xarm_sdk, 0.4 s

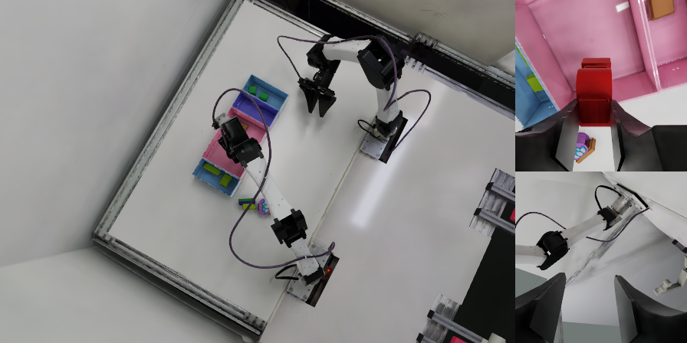R 265 -213 146, -6 94 -33, -75 -26 -61, 53. L 438 47 143, 36 -10 -93, -35 -94 -4, 31. Camera 276 203 1336, 6 -10 -99, -88 -48 0
right.set_servo_cartesian([265.5, -213.5, 145.6, -118.7, 46.1, -18.0])
right.set_gripper_position(506)
left.set_servo_cartesian([438.0, 46.9, 142.8, -177.8, -21.8, -21.2])
left.set_gripper_position(300)

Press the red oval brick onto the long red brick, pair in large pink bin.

right.set_servo_cartesian([265.3, -213.5, 145.5, -118.8, 46.1, -18.0])
right.set_gripper_position(496)
left.set_servo_cartesian([453.0, 50.4, 150.8, -179.4, -24.1, -22.1])
left.set_gripper_position(190)
